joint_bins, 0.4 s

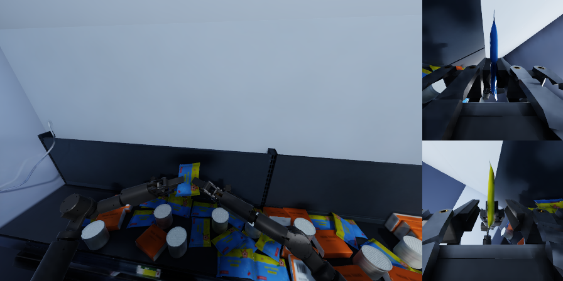R joints -77 78 56 -111 67 24 19, 508 43 277, 53 84 12, 45 -15 -88, 45. L joints -106 -94 88 -98 -97 78 3, 524 108 275, 16 -95 26, -45 16 88, 8. Torso joints 285. Base. Camera 107 -1 653, 90 -1 -44, 0 -100 1

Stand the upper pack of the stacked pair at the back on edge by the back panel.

130 132 127 131 126 128 128 149 128 128 128 128 128 128 128 7 128 128 128 128
